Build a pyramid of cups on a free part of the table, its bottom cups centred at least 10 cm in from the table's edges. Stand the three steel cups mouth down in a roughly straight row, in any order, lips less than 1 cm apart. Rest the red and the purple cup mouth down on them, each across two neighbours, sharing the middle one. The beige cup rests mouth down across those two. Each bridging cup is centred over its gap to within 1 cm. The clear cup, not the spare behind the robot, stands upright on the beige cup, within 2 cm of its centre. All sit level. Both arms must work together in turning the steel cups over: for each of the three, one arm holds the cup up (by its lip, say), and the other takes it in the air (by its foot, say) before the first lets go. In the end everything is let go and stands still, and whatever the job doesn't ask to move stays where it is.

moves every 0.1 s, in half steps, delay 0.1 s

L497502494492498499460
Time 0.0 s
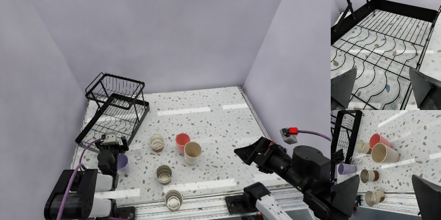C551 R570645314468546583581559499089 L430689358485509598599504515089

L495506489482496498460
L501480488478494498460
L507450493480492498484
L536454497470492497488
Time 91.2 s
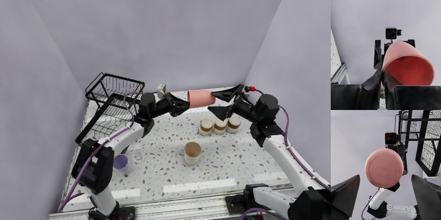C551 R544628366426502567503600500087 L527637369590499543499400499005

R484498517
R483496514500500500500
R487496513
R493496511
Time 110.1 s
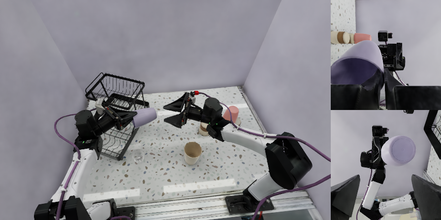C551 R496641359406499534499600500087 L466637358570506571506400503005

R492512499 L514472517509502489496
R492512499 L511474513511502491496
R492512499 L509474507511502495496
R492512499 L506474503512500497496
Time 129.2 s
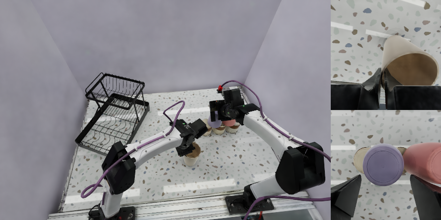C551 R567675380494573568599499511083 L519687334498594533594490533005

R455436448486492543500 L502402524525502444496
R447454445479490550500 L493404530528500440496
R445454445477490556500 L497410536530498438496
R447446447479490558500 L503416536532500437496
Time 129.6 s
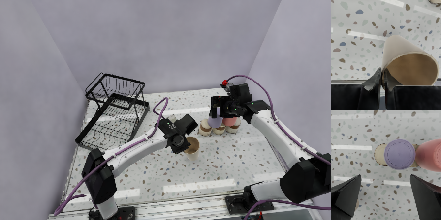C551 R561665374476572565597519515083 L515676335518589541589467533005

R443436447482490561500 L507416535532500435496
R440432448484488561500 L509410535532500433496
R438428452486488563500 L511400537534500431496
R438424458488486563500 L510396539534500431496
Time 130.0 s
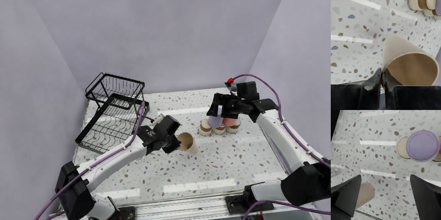C551 R556659370458568560590541516083 L511672336534581548579448532005

R438424456488486563500 L509394537534502431496
R438422454486486563500 L507392535536502431496
R440424452486486563500 L505390533538504431496
R440428448484484563500 L503386530539504429496
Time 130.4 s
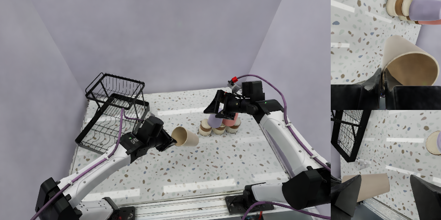C551 R547649365437555554572567517083 L507665339551564558561426527005

R443436447482484563500 L503380528541504429496
R443444445480482562500 L501374528543504430496
R445444447478482562500 L500370524545506430496
R446438449480484562500 L494368522545506430496
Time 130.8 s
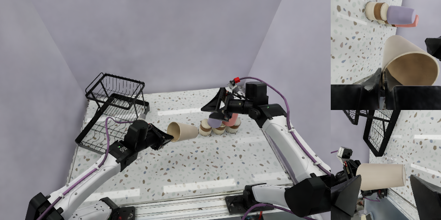C551 R540641360421539548551585515083 L503659342562544565541411521005

R446434449482484563500 L490366519547506430496
R446430449484484563500 L487362513547506430496
R450438451485484557500 L489372509544506438496
R458448456486484547500 L489380505541506448496
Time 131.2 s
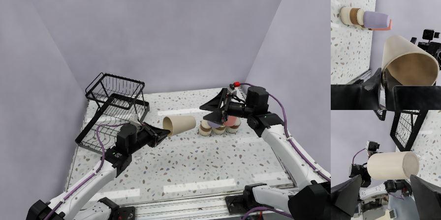C551 R534635355412519543525596510083 L500653345568521570517402513005

R469460465487486537500 L492392501538506457496
R475470470487490529500 L492402499536504463496
R480480474490490521500 L494416497531504471496
R480486472490490519500 L492426497526504474496
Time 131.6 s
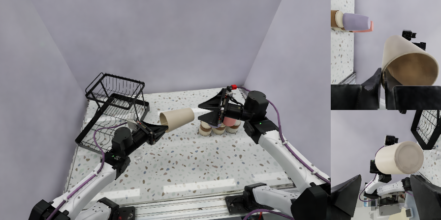C551 R531630352409508540511599506083 L499647346570507571504400507005

R482488472490490517500 L492432499526504476496
R481494470488490517500 L490438499524502478496
R484496474489492513500 L492446499522502482496
R488496479493492509500 L496450498519504486496
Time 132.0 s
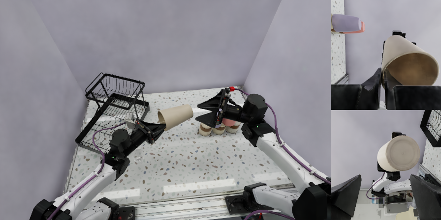C551 R529629350407502538503600503083 L498644346569500572497400503005

R493498483495494506500 L496454500519504488496
R493502485496496502500 L496456500519504490496
R493508485494496501500 L498460498517504491496
R493510485494496499500 L498460498517504491496
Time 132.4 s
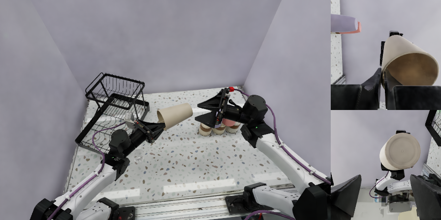C551 R529627350407499537500600503083 L497643347570497572494400502005

R495510489494496499500 L498464496517502493496
R497506494 L498468498515502493496
R498506498 L500474498511500495496
R498506498 L500484500506500497496
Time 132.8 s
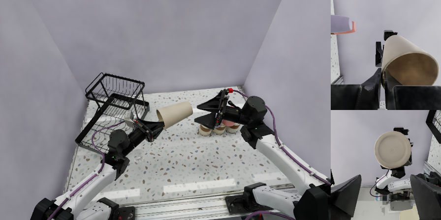C551 R528628348407499536500600502083 L497639346570492571491400497005

R500506498 L500492500
R500504500
hold
hold
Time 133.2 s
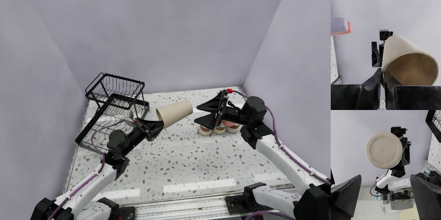C551 R528628348406500535500600501083 L497638346570489570490401494005

hold
hold
hold
R482504516500504496505
R467508529501508492505
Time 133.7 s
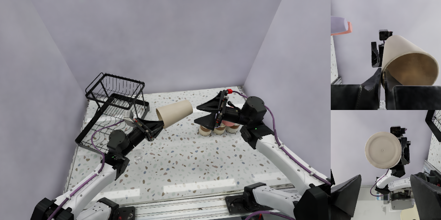C551 R528629348406500535500600500084 L497638346570489570490401494005

R456510538501510490500
R466504543503512492500
R472488540507512495500
R477478532510508497500
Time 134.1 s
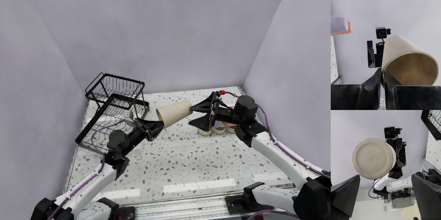C551 R522632349406505534504600496087 L497638346570489570490401495005

R474472526512504499500
R474472524512502499500
R478478522510504501500
R480476520510504501500 L500496500
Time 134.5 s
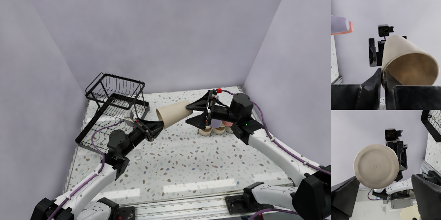C551 R518631351406506533505600497087 L497638346570490570491401496005

R482474518512504501500 L500496500
R480470520512502501500 L500496500
R482470520512502501500 L500496500
R488474521512504501500 L500496500
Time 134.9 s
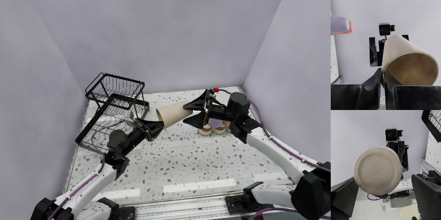C551 R516631351405506532505600498087 L497639346570490570491401496005

R492480519510504501500 L500496500
R496482518510506501500 L500496500
R496480518510506501500 L500496500
R496480518510506501500 L500496500
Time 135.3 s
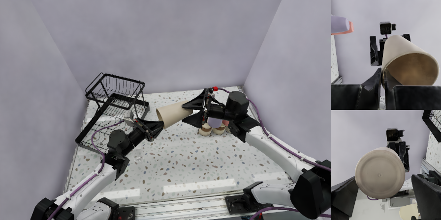C551 R515630351405506531506600498087 L497639346570490570491401496005

R497482516508504503500 L500496500
R497488510506504501500 L500496500
R500496504 L500496500
R500496502 L500496500
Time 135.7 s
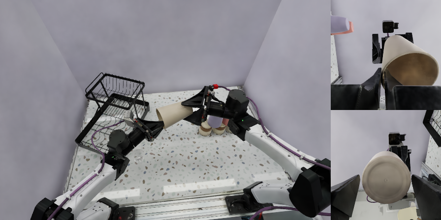C551 R514628353406505534506600501087 L497638346570490570491401496005

R500494500 L500496500
R500494498
R500496498
hold
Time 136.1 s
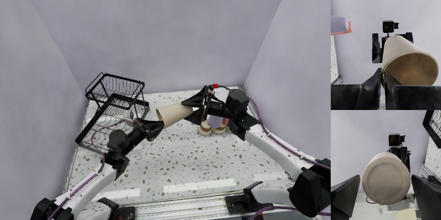C551 R514628353406505534505600502087 L497638346570490570491401495005

hold
R500498498500498502460
R500498498500498502460
R500500498500498502460
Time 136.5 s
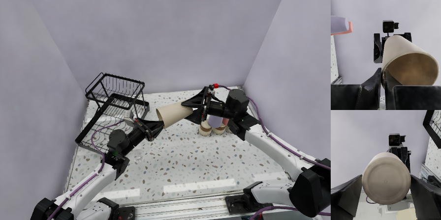C551 R514628353406504534505600502068 L497638346570490570490401495005

R500500498500498502460
R500500498500500500460
R500500500500500500460
hold
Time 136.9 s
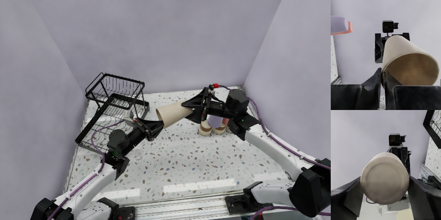C551 R514628353406504534505600502068 L497638346570490570490401495005

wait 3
R501500494500496500490 L500508500498500502530
R501500488500492502490 L502516500494502503530
R513500493498492500490 L489518493494502503527
R526502502498494500490 L477520486494504503500
R539506518498502496490 L464514481492502503500
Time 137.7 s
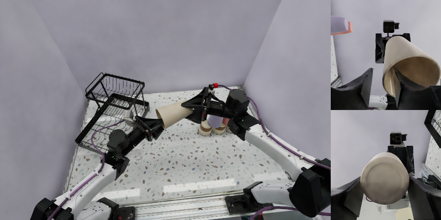C551 R515627352405503531504600504068 L496637346570489570490401494034

R549508533499512494490 L456516476489502505500
R551514535503518486490 L472502481483502507500
R551518533508522479490 L485482489481502506500
R544514522508520479490 L498482496477504506500
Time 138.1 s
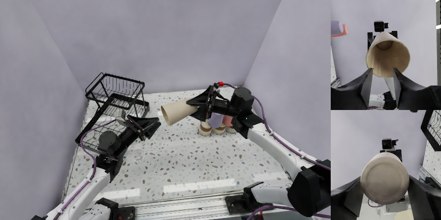C551 R520629357407505537507600504068 L491631344569486571489401491034

R543504518512520477490 L502462502481502506500
R545498514514520477490 L500460502484502505500
R549498517516522475490 L500454504484502505500
R539500512512518481490 L500476502484502505500
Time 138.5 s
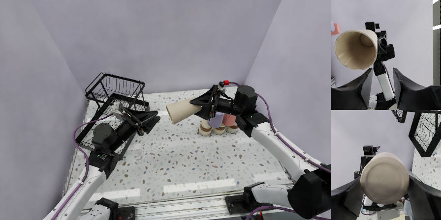C551 R526630360412512545518598508068 L491618343569486571489401491034

R547504516512520475490 L500480502486502505500
R554504521515522469490 L502484504486502505500
R566504526518526461490 L501492506488502505500
R572504529518528457490 L501500506492502503500
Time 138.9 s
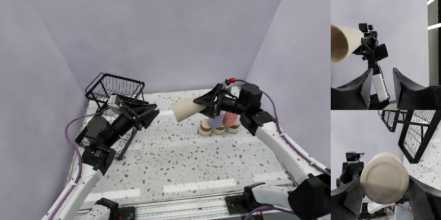C551 R530631363417518552528595512068 L490609342570485570489401490034

R572510525516526453490 L503526510488502505500
R572514523515524451490 L503540512484502505500
R574516521513522447490 L503540512484500505500
R576518521511522447490 L503540512486500505500
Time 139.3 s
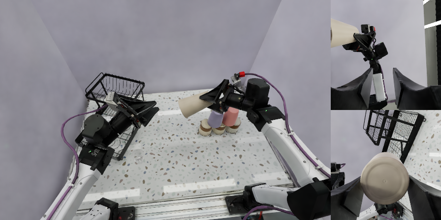C551 R539631368428527564547587516068 L490606342570483570488401488034

R576520523507520444490 L503540514486500505500
R578528525503520442490 L503538512486500505500
R578534527499518442490 L503536512486500505500
R580536525497516440490 L501532510488500505500
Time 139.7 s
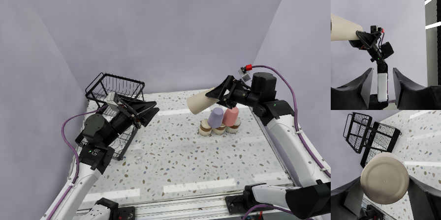C551 R548630372441537572567572518068 L490607342570485570489401491034

R582532524496514439490 L501522506492500503500
R582528522496512439490 L500514504
R583526520494510437490 L500508500
R583528516492510437490 L500504500
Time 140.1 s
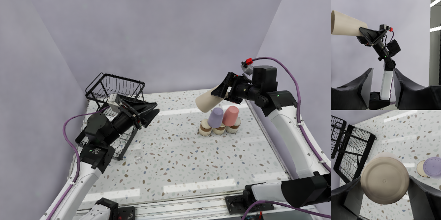C551 R557632377457548576584552514068 L490610343570490571490401495034

R583528514488508437490 L500504500
R585528512486506436490
R585524512484504438490
R581522511483504440490
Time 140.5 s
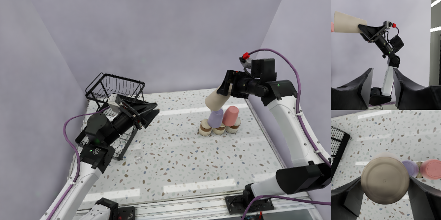C551 R565633382473559576595529512068 L490611343570490571491401496034

R568520502484504452490
R556524501488502461490
R548524500491502469490
R542518504492500473490
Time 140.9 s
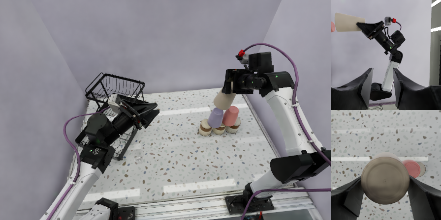C551 R572634385485565574599509511068 L490611343570490571491401496034

R534512503494502479490
R528514499493502485490
R525518492493504489490
R521522488493504493490
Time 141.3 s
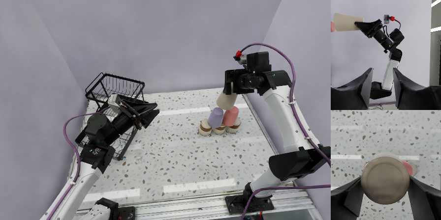C551 R574636387490567574599502512068 L490611343570490571491401496034

R519526486493504493490
R520532484490502495490
R520526484492502495490
R517514486496502496490
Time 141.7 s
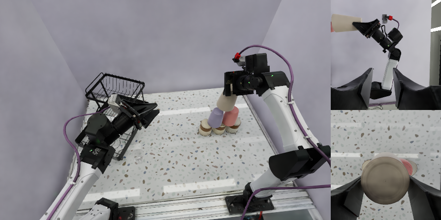C551 R574639387490569572599501512068 L490611343570490571491401496034

R517504488
R515502487
R515500485
R515500485
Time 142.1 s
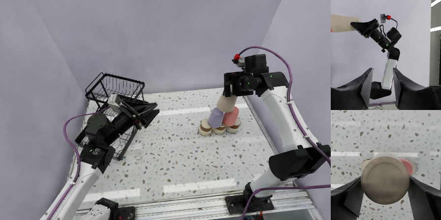C551 R575640387491569571599501512068 L490611343570490571491401495034

R515500485
R513498489
R509500493
R503504494
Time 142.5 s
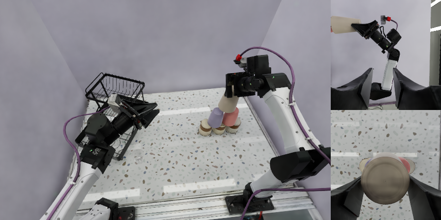C551 R576639385492569572599500511068 L490611343570490571491401495034

R500508496
R500508498
R500504498
hold
